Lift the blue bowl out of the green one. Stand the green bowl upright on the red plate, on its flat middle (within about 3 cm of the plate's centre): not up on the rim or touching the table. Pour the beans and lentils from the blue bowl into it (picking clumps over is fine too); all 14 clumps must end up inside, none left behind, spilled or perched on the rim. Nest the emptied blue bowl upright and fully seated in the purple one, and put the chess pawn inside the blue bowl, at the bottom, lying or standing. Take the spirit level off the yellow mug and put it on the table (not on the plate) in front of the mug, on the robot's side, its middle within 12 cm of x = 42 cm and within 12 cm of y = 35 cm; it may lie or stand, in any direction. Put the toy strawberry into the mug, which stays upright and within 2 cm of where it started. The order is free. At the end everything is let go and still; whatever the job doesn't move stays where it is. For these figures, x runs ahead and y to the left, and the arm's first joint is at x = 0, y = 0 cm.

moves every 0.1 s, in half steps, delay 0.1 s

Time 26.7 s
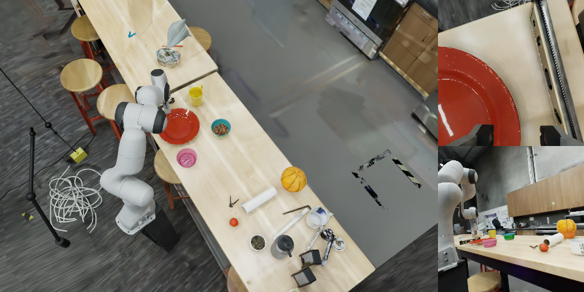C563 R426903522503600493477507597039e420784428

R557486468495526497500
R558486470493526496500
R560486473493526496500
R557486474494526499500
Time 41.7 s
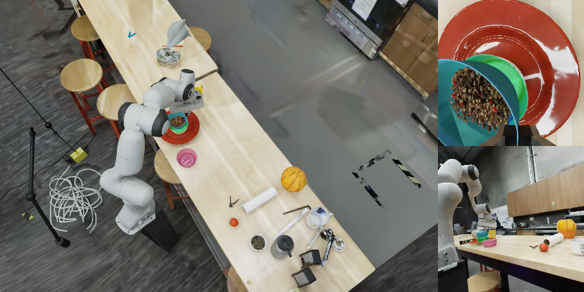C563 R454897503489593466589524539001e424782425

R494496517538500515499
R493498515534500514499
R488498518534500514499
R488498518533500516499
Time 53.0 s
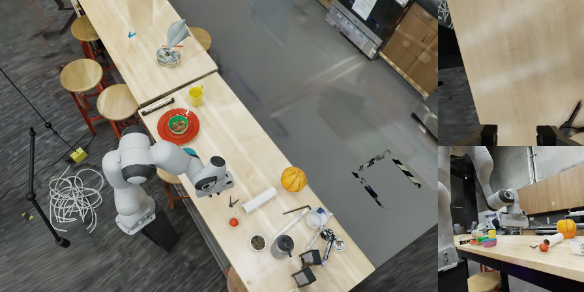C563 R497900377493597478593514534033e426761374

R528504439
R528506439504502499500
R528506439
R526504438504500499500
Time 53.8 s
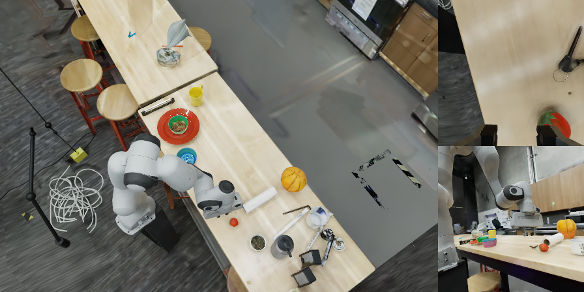C563 R507901351495598483594510532033e433764367

R527506436504502499500
R528506439
R530506441504502499500
R526506440
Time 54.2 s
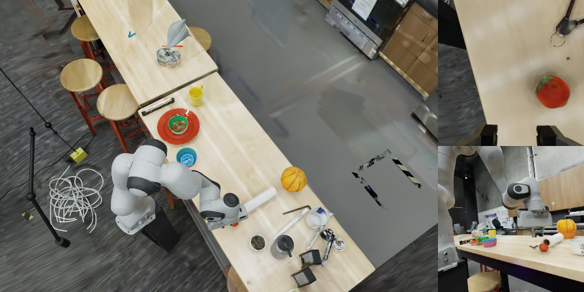C563 R513902338496599486595508531033e437767363

R526504438506502499500
R528504439
R530506439506500501500
R530506441504502501500
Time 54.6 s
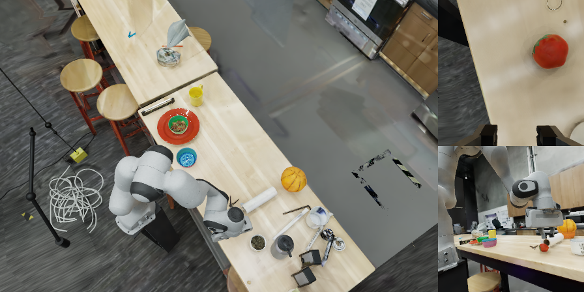C563 R518902324497599489595506530033e442770358

R528506441504502499500
R526504440504500499500
R526506440504502499500
R530506441504502499500
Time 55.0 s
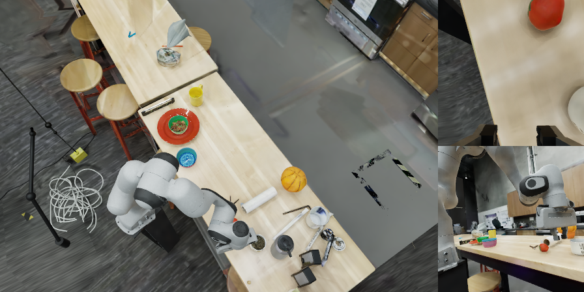C563 R523903311498600492596504528033e446774353

R530506441504500501500
R528506441506502501500
R528504439506502499500
R528504439
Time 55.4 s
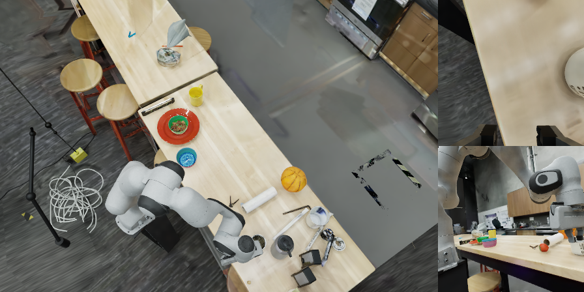C563 R529903298499600495596502527033e449779347

R528506441504502499500
R529506443
R518504465
R515502471504500501500
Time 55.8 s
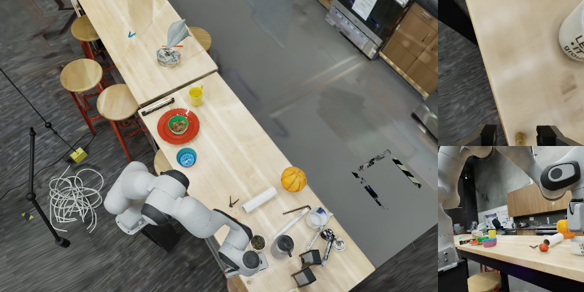C563 R533904286500600497596501526033e452785341

R516502473
R519504463504500501500
R512506474
R510504484502500500500
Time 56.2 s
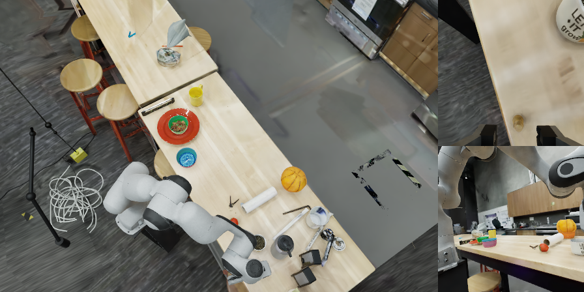C563 R536904280500600499596501526033e454788337

R509500486
R508502483502502500500
R507504485
R507504487
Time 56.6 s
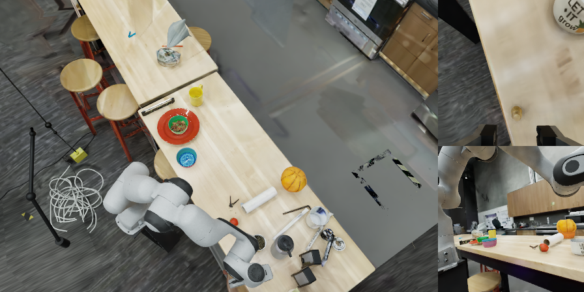C563 R537904277500600499597500525033e454790336

R507504489502500500500
R507502487
R506502493
R504502499
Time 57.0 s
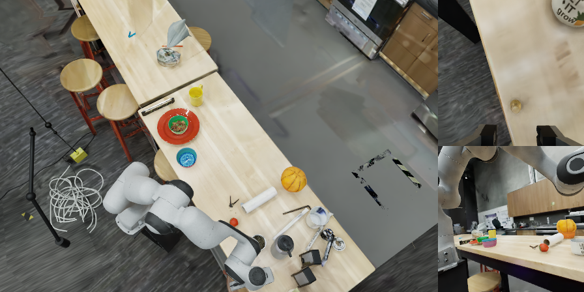C563 R538904275500600500597500525033e455792335

R502504502
hold
hold
hold
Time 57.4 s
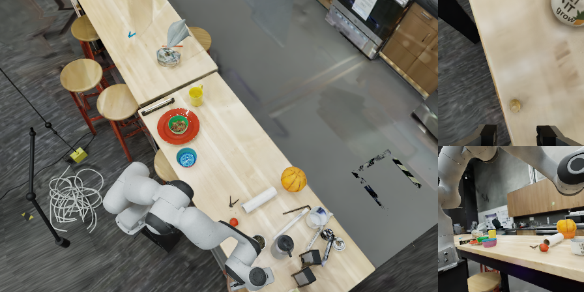C563 R538904275500600500597500525033e455792334

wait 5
R500518502
R497538503
R500548502
R500540500
